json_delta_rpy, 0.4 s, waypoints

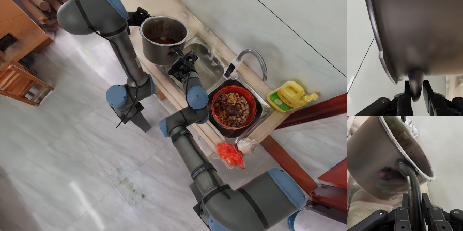R 361 292 1041, 44 74 -50, 79 -5 61, 20. L 445 638 930, 73 -69 2, -17 -20 -96, 19. Camera 27 -29 1819, 14 17 -97, 76 -65 0

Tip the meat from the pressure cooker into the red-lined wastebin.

{"right": {"position": {"x": 6.4, "y": 16.5, "z": -19.3}, "rotation": {"roll": 2.8, "pitch": -2.1, "yaw": 2.6}, "grip": 0.00}, "left": {"position": {"x": -4.7, "y": 26.4, "z": 3.3}, "rotation": {"roll": 2.8, "pitch": -2.4, "yaw": 2.8}, "grip": 0.00}}
